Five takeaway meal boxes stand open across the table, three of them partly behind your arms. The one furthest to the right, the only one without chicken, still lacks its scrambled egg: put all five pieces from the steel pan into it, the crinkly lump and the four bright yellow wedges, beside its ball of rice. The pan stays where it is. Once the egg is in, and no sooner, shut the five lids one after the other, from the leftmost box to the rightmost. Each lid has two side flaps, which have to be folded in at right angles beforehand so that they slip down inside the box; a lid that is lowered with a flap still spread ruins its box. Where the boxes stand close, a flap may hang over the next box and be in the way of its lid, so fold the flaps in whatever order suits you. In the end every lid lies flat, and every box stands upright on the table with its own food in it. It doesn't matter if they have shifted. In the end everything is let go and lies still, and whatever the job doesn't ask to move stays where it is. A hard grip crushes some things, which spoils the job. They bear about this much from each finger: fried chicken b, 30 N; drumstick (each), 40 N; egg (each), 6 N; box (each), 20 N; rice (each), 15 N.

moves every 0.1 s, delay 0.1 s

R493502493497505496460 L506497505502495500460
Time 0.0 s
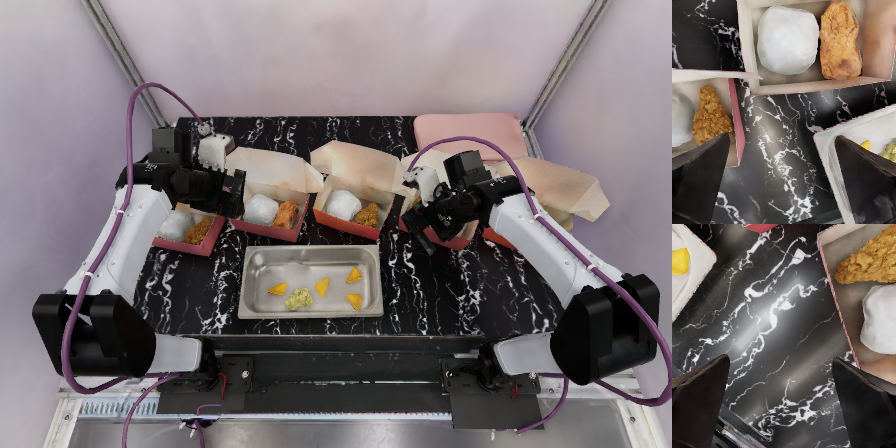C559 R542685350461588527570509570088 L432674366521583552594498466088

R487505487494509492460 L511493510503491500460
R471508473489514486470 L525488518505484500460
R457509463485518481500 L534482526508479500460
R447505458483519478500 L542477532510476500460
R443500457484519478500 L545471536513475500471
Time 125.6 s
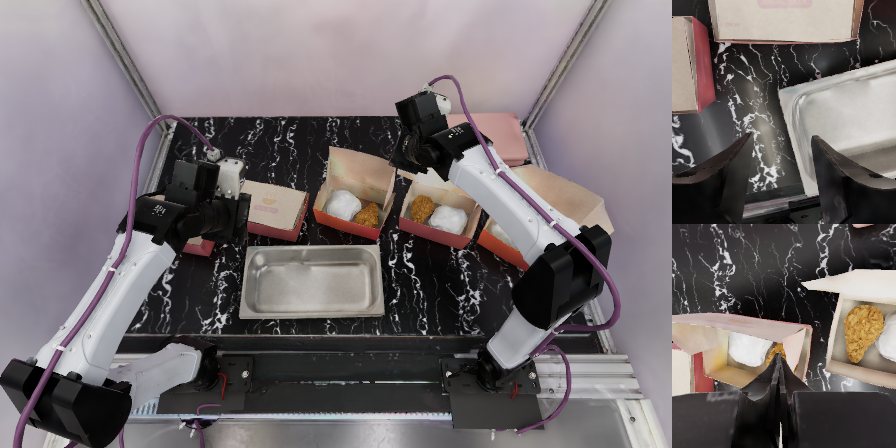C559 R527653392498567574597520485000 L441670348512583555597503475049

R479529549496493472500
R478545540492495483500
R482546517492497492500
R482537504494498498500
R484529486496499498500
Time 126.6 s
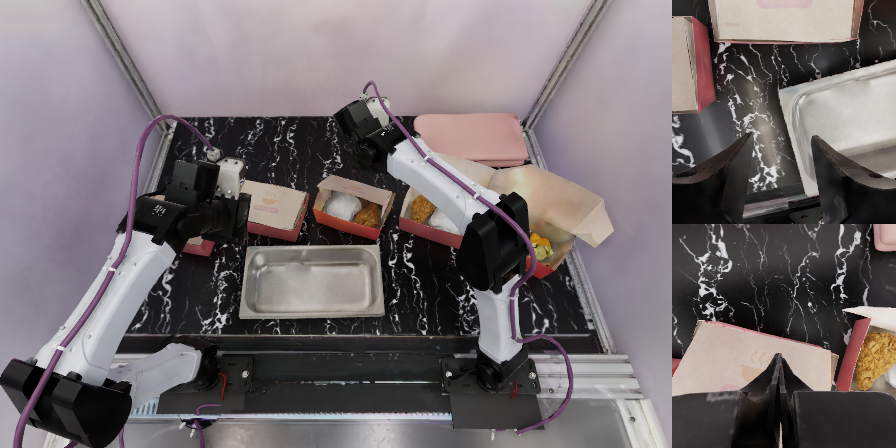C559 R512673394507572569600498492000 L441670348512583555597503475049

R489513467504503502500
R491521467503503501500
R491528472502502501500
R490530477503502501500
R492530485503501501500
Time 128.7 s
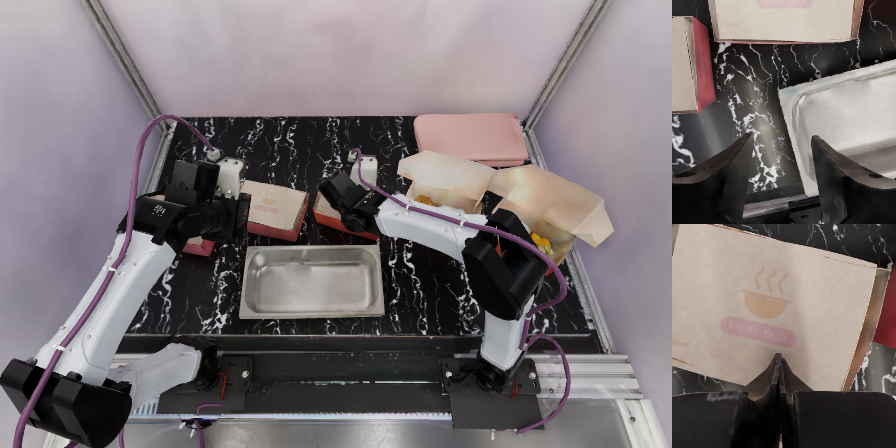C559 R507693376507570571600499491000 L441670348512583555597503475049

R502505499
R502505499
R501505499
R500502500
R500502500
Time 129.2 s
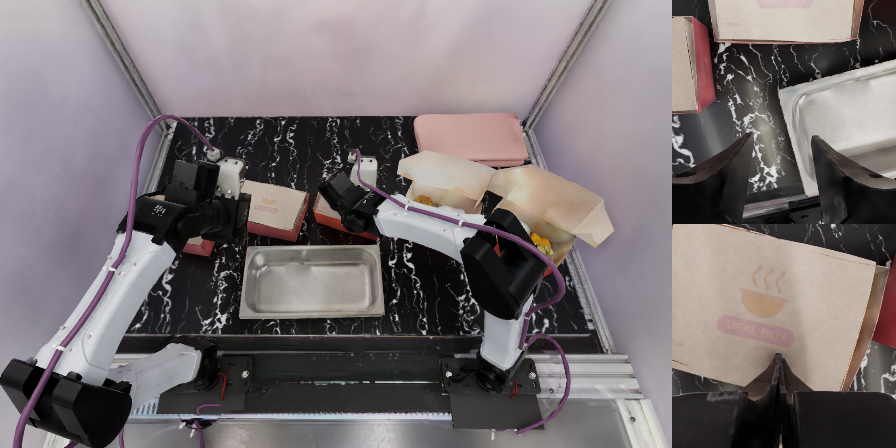C559 R508694376508570571600498491000 L441670348512583555597503475049

hold
hold
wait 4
R502494499
R504486497498500499500
R520469505498507493500
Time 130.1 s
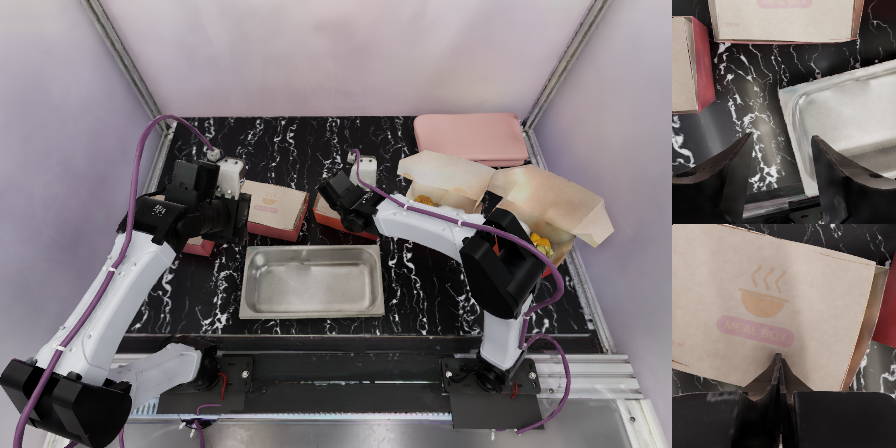C559 R508694376509571570600497491000 L441670348512583555597503475049

R534453513500513487500
R541439529505520486500
R551436539509525484500
R556447551515531485500
R557457559519534486500
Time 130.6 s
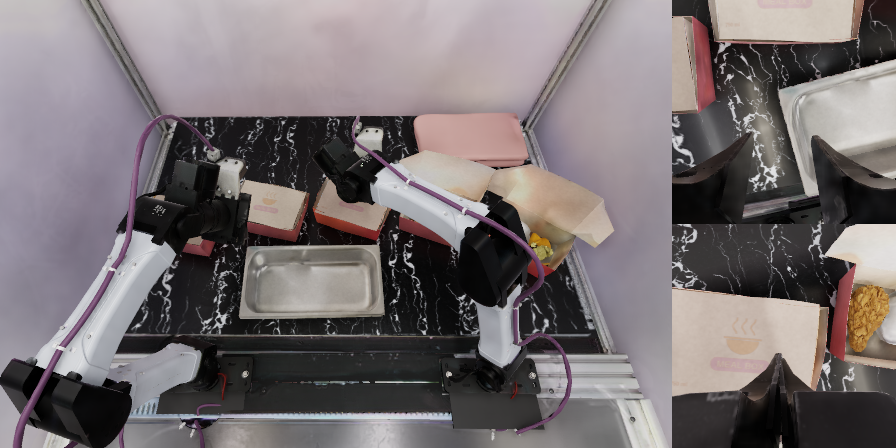C559 R518676388532565569594486470000 L441670348512583555597503475049

R554472559519532488500
R550480558518529490500
R544491547511520492500
R537498539506512494500
R532503530500505495500
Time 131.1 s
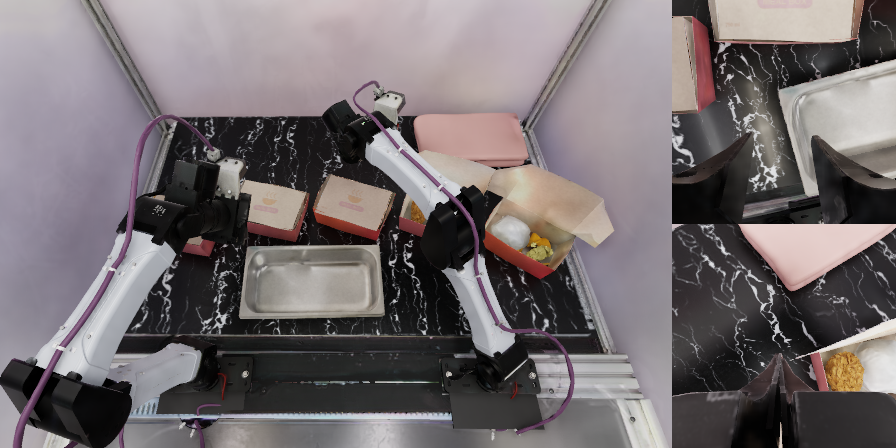C559 R534675412559550563578483440000 L441670348512583555597503475049

R528504528497501496500
R522501527501499498500
R517500526504499500500
R511500513505500502500
R505495503506500504500
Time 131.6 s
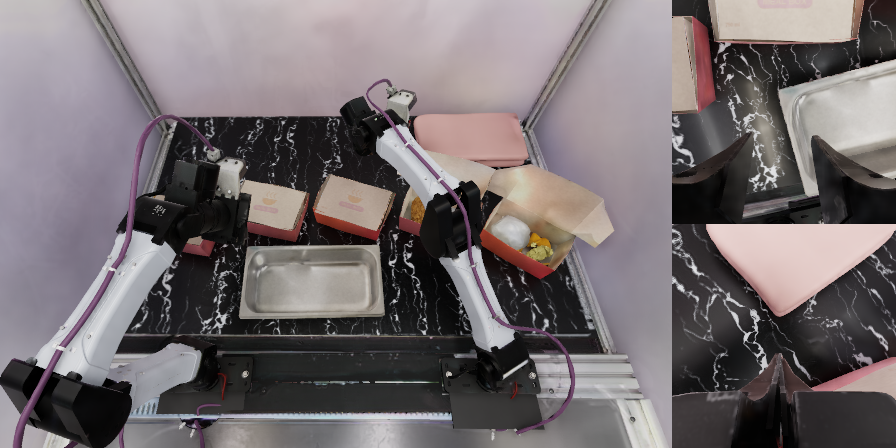C559 R543683420564549559575476439000 L441670348512583555597503475049

R501492492502499506500
R499484484499497509500
R493472484499495515500
R489468481497494518500
R488466479494493521500
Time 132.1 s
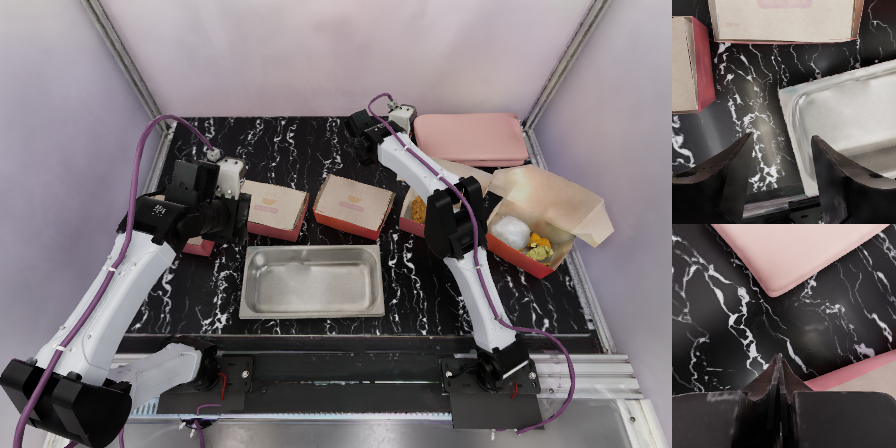C559 R543691414560557556578473444000 L441670348512583555597503475049

R490470476491492521500
R493474473487489520500
R496475472485487519500
R499474475486481515500
R500473477487477511500
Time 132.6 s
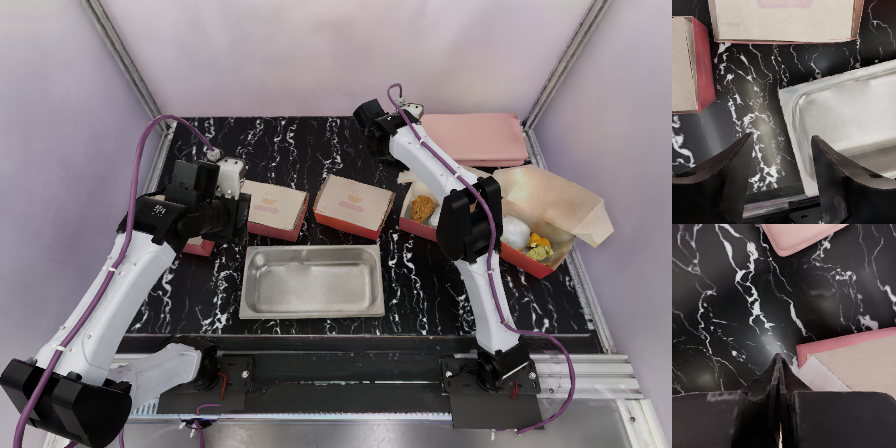C559 R540689407542576549587481455000 L441670348512583555597503475049

R504474479490474505500
R506473485494473501500
R509474490499475496500
R511473496503477494500
R509474499505484496500
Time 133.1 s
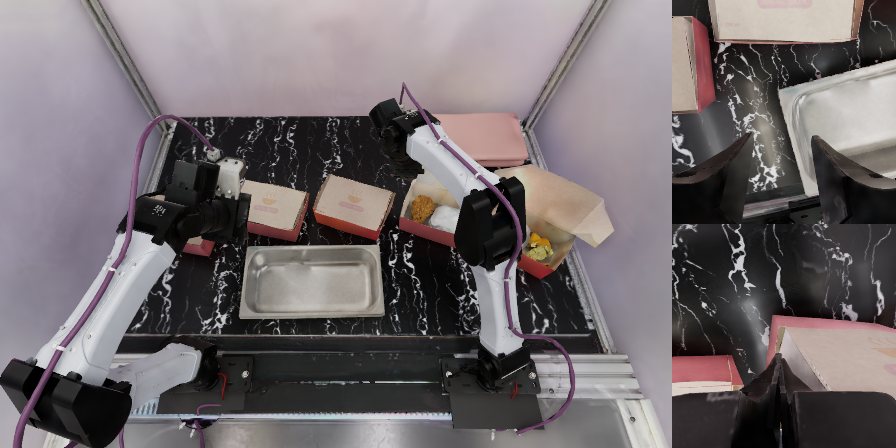C559 R544690398532584544595472483000 L441670348512583555597503475049

R507475499505490499500
R504474502506494502500
R503475502507497503500
R502475503507498504500
R502474503507498504500
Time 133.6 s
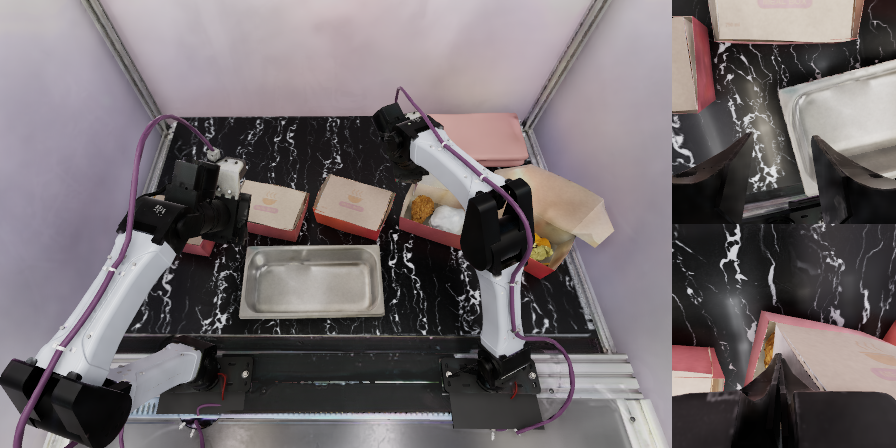C559 R545690397532583546595469491000 L441670348512583555597503475049

R502474503507498504500
R502474503507498504500
R502476502506499504500
R502480502505499503500
R500489501503499501500
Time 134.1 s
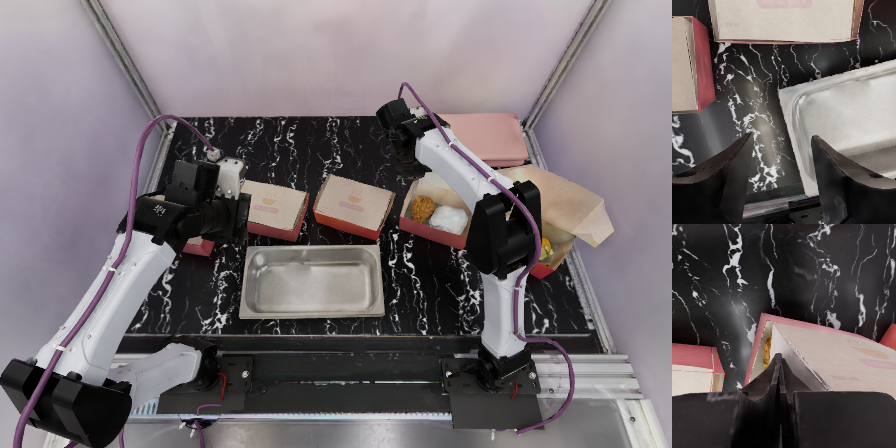C559 R545683398529582550596472490000 L441670348512583555597503475049

hold
R499505499
R499506499
R499505499
R499504499
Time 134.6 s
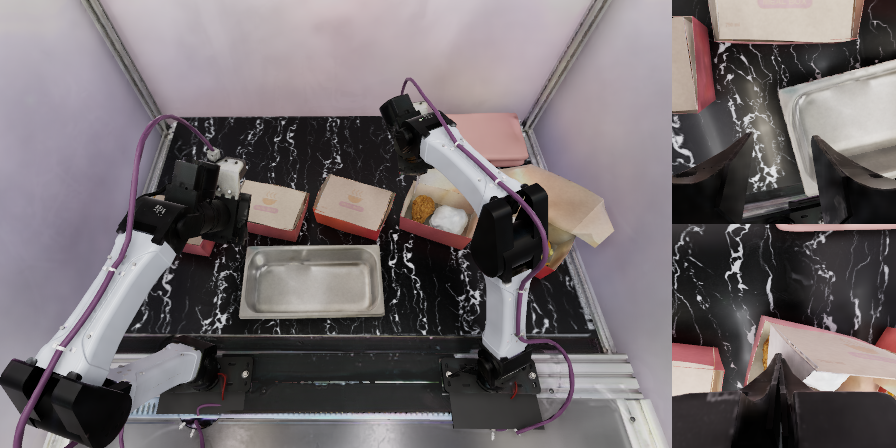C559 R545682398528581552596473491000 L441670348512583555597503475049

R499503499
R499503500
R500503500
R500503500
R500503500
R499495496497501499500
R498486493496502498500
R501465490496507501500
R503447488498511504500
R516445498502512513500
R530453507505512521500
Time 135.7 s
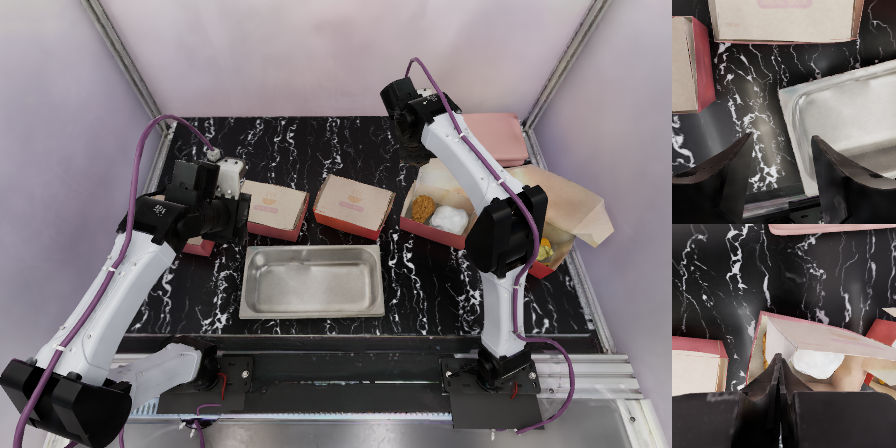C559 R545667398527581552596477485000 L441670348512583555597503475049

R544480513502509522500
R553492518503507523500
R542498516504504518500
R527504513505501512500
R509504503507500507500
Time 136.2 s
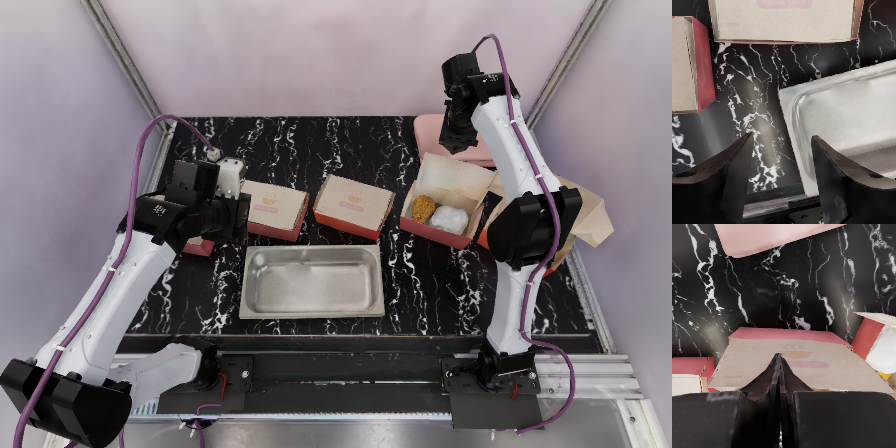C559 R568669403520587546595495469000 L441670348512583555597503475049

R495504493507500505500
R487500478507500504500
R482492472508500504500
R477492470509500504500
R477495471510501504500
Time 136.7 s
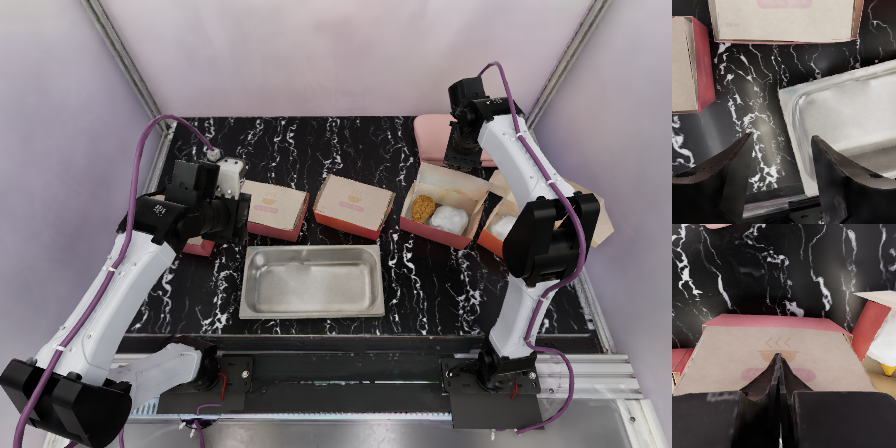C559 R566677391518589543595495470000 L441670348512583555597503475049

R479503475510502503500
R482509477509503503500
R483514484509503503500
R484517488510503503500
R487520494510502503500
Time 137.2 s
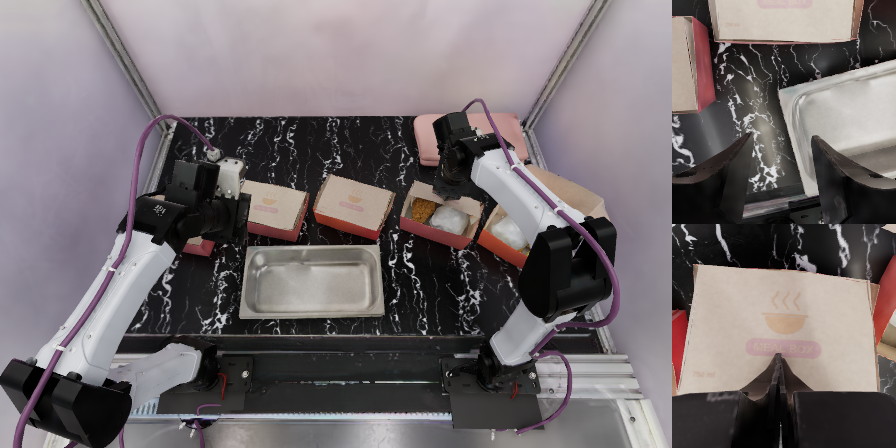C559 R560685378517588544596496471000 L441670348512583555597503475049

R489520497509502503500
R491515503509502503500
R493511506509501502500
R495506504507501502500
R496503501504501501500
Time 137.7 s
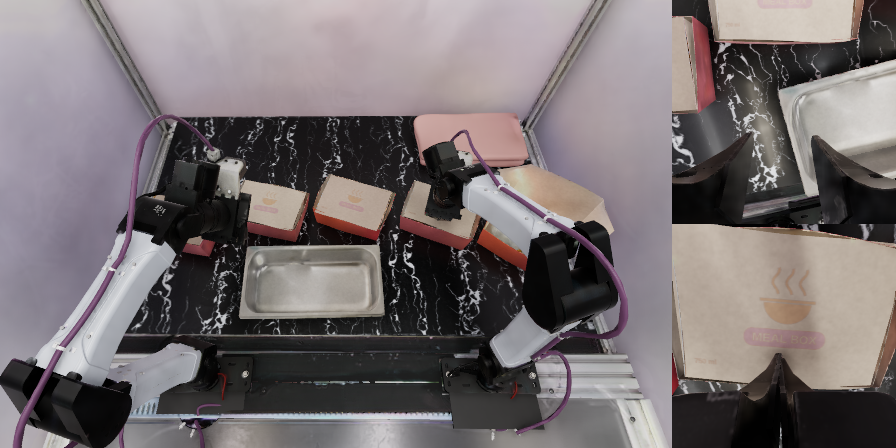C559 R558696373517587546596497471000 L441670348512583555597503475049

R497502501
R497502501
R497502501
R497501501
R497501501
R497501501
R497501501
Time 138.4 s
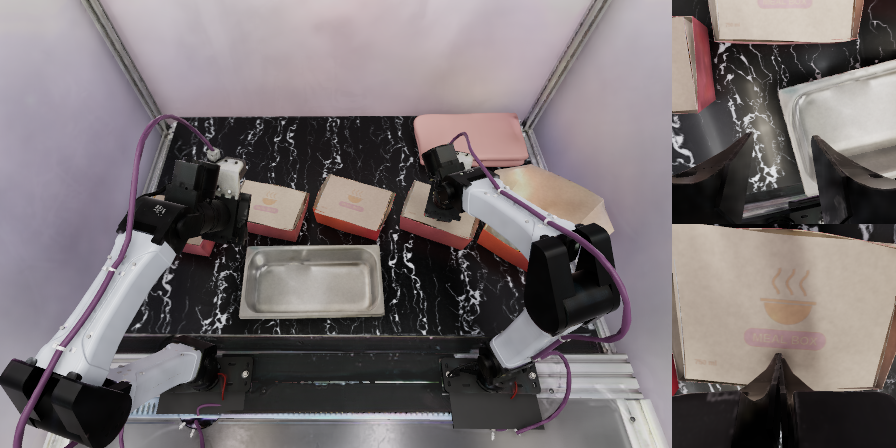C559 R558695374518586547595497470000 L441670348512583555597503475049

R497501501
R497502501
R497501501
R497502500
R498502500
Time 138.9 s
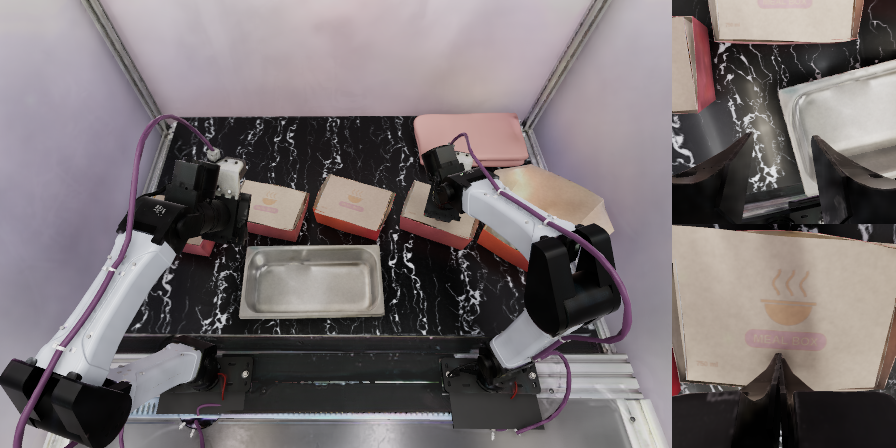C559 R558695374518586548595498469000 L441670348512583555597503475049

R498501499
R498501499
R498501499
R498501499
R499501499
R499501499
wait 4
R501493496498500499500
R503485494497500499500
R523471504499512494500
R543457514500524488500
R562444532506536484500
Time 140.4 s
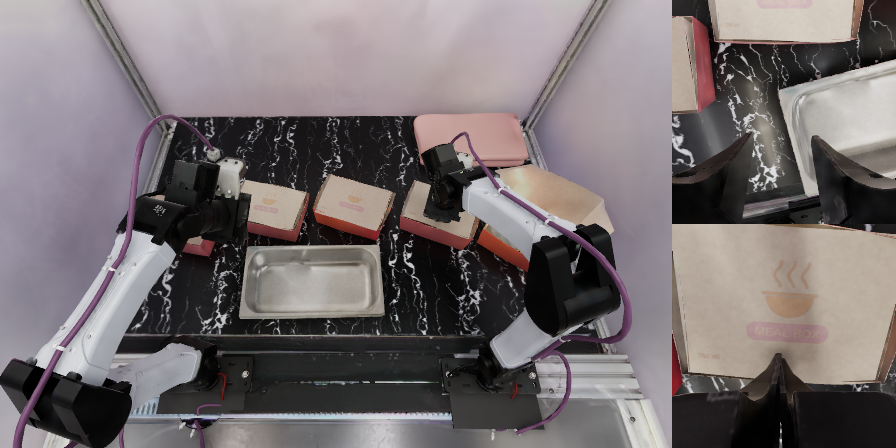C559 R558692374519587545594497466000 L441670348512583555597503475049

R577441540508543479500
R585445536506546477500
R586447530503546476500
R581457524498539477500
R578467517493533479500
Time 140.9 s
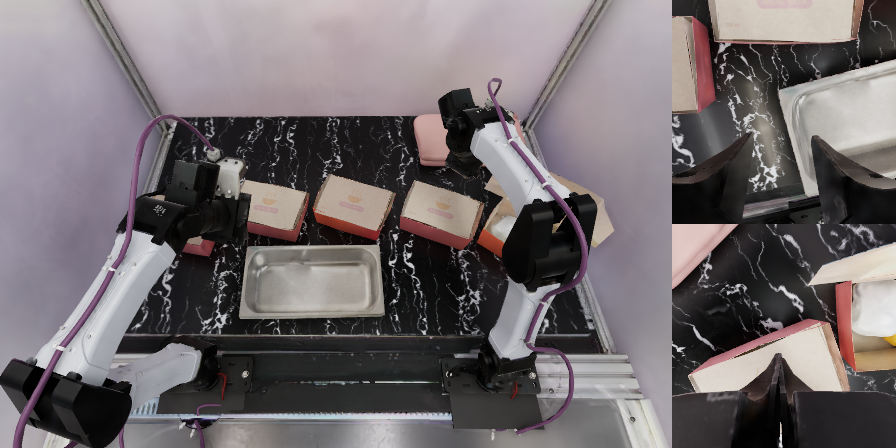C559 R581674396552578535566490425000 L441670348512583555597503475049

R567486510489521484500
R556502505487512489500
R548512497485506492500
R544512498486502493500
R538509503494501493500
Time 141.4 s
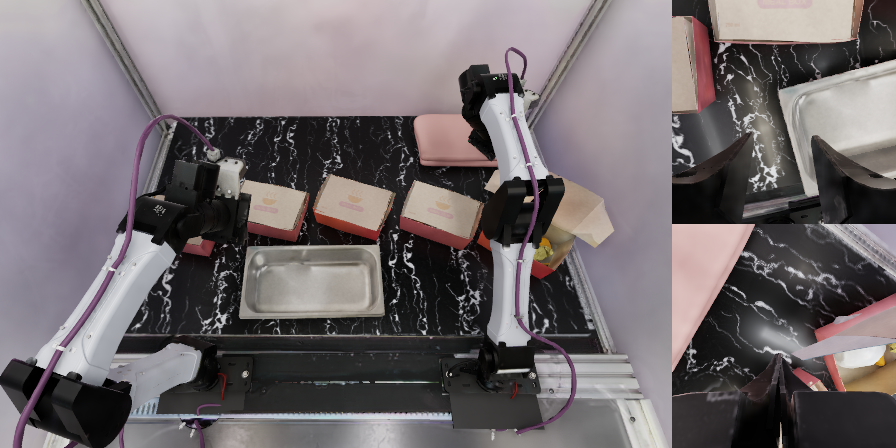C559 R597678405561577519551480416000 L441670348512583555597503475049

R533507505500501494500
R522502494501501494500
R515489489504501495500
R507470488506495497500
R502459491507489500500
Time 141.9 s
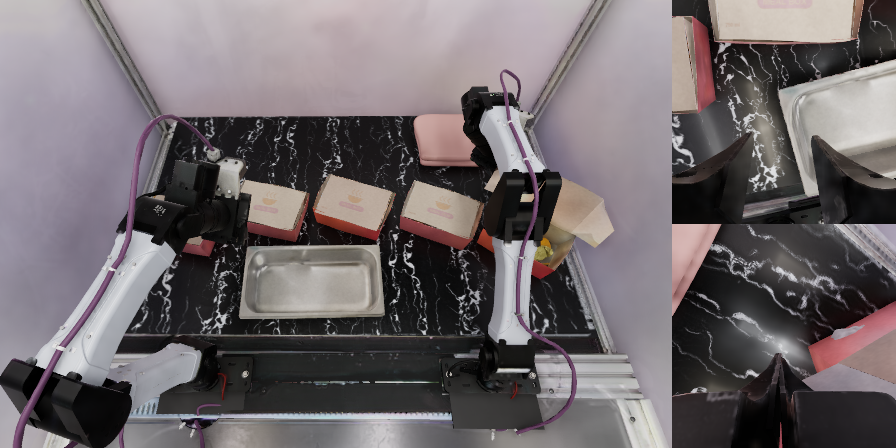C559 R602693401562578509551470419000 L441670348512583555597503475049

R499459491505482503500
R498464488501476505500
R499470482497473505500
R500473478494471504500
R506474476494470503500
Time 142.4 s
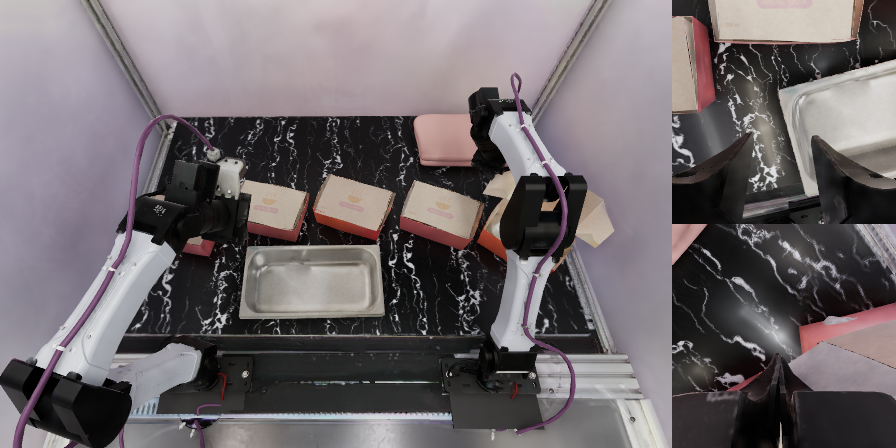C559 R596689395549585521572474436000 L441670348512583555597503475049

R511475475494470501500
R518475480498472499500
R522476485501473496500
R523477487503482495500
R522478487502491495500
